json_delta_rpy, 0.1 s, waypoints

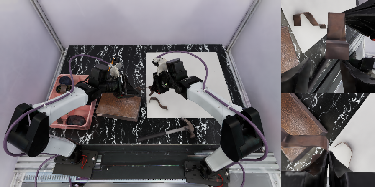R 341 -32 149, 41 65 -64, 66 -70 -28, 2. L 294 60 160, 39 -79 -47, -18 -57 80, 47. Camera -107 -28 852, 50 7 -86, 11 -99 -1

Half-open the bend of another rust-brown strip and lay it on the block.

{"right": {"position": {"x": 0.4, "y": 0.4, "z": 0.1}, "rotation": {"roll": 0.0, "pitch": 0.0, "yaw": 0.1}, "grip": 0.00}, "left": {"position": {"x": 15.5, "y": -11.7, "z": 13.7}, "rotation": {"roll": -1.4, "pitch": -2.7, "yaw": 1.0}, "grip": 0.53}}
